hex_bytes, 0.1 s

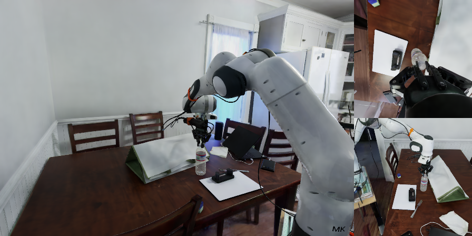R 155 395 1034, 0 100 -1, -67 0 75, 28. Camera 588, 0 21 98, 100 -2 0

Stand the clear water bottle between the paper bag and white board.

800800800800800800EF4
